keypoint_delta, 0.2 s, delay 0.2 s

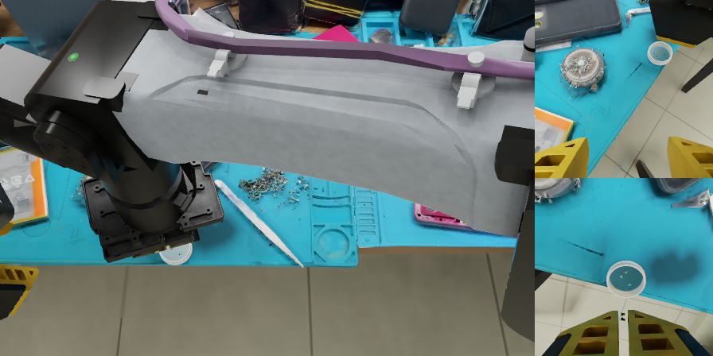R -95 479 184, -3 100 2, 95 3 30, 1. L -220 443 157, 57 71 42, 58 1 -81, 46. Camera 537, 0 89 46, 100 0 0

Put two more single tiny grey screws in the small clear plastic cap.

R498521502505500500497499497 L500500500497500504503500497
